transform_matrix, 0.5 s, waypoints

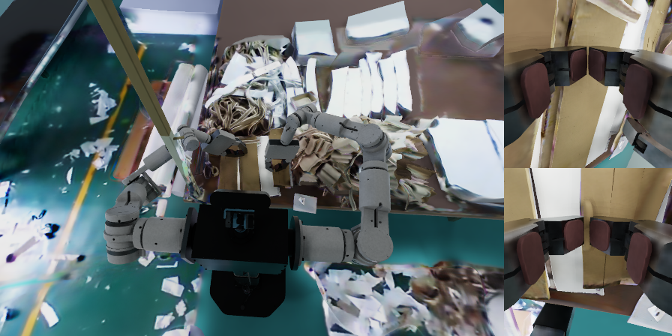R 507 -122 46, -1 12 -99, 7 -99 -12, 12. L 622 53 31, 22 -61 -76, 26 -71 65, 15. Camera -199 -45 1393, 46 3 -88, 6 -100 0
right matrix: 0.998 0.065 -0.008 0.507 0.066 -0.991 0.120 -0.122 0.000 -0.120 -0.993 0.046; gripper: 0.012
left matrix: 0.939 0.262 0.222 0.622 0.343 -0.711 -0.613 0.053 -0.003 0.652 -0.758 0.031; gripper: 0.015

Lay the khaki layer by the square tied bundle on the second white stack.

right matrix: 0.972 -0.230 0.049 0.496 -0.235 -0.946 0.223 -0.030 -0.005 -0.228 -0.974 0.057
left matrix: 0.939 0.262 0.221 0.622 0.343 -0.711 -0.613 0.053 -0.003 0.652 -0.758 0.031
